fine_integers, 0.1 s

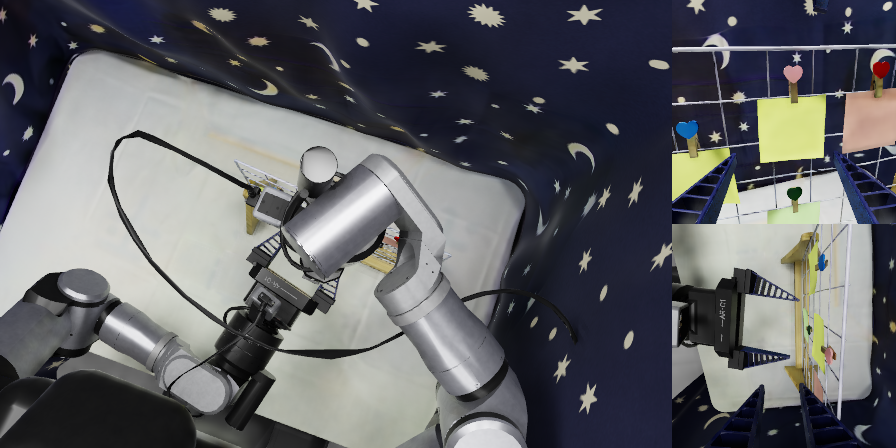R 371 -139 405, -2 16 -99, 100 -8 -3, 33. L 381 -110 282, 96 -25 12, -25 -97 0, 89. Camera 270 -193 1283, 14 6 -99, 34 -94 -1
37083,-13908,40516,-22075,-20420,-1511,3255,38097,-11035,28159,19464,-2541,22057,8912

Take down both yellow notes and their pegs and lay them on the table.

37873,-13600,40487,-22012,-20468,-1812,3237,37935,-12083,29252,18775,-2704,22281,8800
